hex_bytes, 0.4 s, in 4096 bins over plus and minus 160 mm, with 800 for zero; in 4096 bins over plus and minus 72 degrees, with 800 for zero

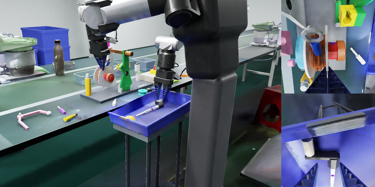R 108 470 1269, -7 99 -12, 60 -6 -80, 39. L -189 318 1293, 14 98 16, 75 0 -66, 4. Camera 473, 0 33 94, 100 -1 0

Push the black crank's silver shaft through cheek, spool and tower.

7D68388057DE7FD8089E7800800800800800800FFF
